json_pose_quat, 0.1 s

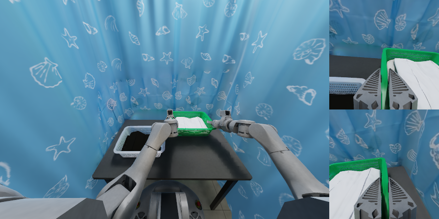R 528 -363 154, 84 7 -54, -1 -99 -14, 26. L 532 -30 155, 84 -7 -54, -1 -99 10, 27. Base. Camera -117 23 656, 86 0 -51, 0 -100 0
{"right": {"position": [0.528, -0.363, 0.154], "rotation": [0.060, -0.876, 0.041, -0.477], "gripper": 0.026}, "left": {"position": [0.532, -0.030, 0.155], "rotation": [0.047, 0.878, 0.018, 0.476], "gripper": 0.027}, "base": [0.000, 0.000, 0.000]}

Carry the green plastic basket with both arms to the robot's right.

{"right": {"position": [0.519, -0.364, 0.155], "gripper": 0.000}, "left": {"position": [0.523, -0.031, 0.155], "rotation": [0.046, 0.878, 0.017, 0.477], "gripper": 0.000}}
